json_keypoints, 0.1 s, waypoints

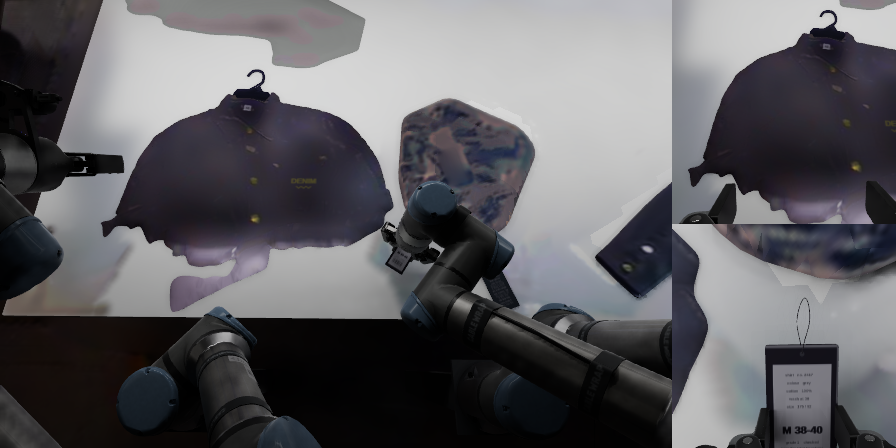R 327 -157 81, 0 -1 -100, -54 -84 0, 47. L 375 412 417, 47 -2 -88, 2 -100 3, 88. Camera 64 5 978, 35 1 -94, 1 -100 0
{"right": {"points": [326.6, -156.8, 201.0, 344.8, -129.2, 80.9, 308.8, -185.5, 81.1]}, "left": {"points": [317.7, 414.0, 522.7, 375.6, 358.2, 418.6, 373.7, 465.7, 415.5]}}

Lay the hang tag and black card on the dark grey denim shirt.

{"right": {"points": [329.1, -155.5, 202.0, 346.4, -129.4, 81.9, 311.7, -182.2, 82.1]}}
